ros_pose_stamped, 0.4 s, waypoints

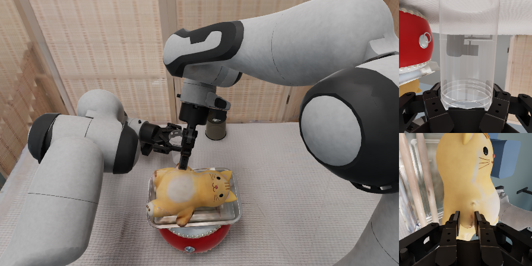R 381 29 279, -60 24 -76, -79 -2 62, 21. L 596 39 135, -36 -93 0, 93 -36 -2, 59. Camera -86 -2 834, 72 -2 -69, -3 -100 -1
right_pose: {position: {x: 0.3814, y: 0.0291, z: 0.2787}, orientation: {x: 0.641, y: -0.685, z: -0.314, w: 0.147}}
right_gripper: {position: 0.0213}
left_pose: {position: {x: 0.5961, y: 0.0394, z: 0.1346}, orientation: {x: 0.581, y: 0.403, z: -0.587, w: 0.394}}
left_gripper: {position: 0.0589}

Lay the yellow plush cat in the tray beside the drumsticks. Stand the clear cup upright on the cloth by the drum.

right_pose: {position: {x: 0.3821, y: 0.0279, z: 0.2786}, orientation: {x: 0.641, y: -0.684, z: -0.315, w: 0.149}}
right_gripper: {position: 0.0000}
left_pose: {position: {x: 0.5963, y: 0.0391, z: 0.1351}, orientation: {x: 0.583, y: 0.395, z: -0.589, w: 0.396}}
left_gripper: {position: 0.0590}
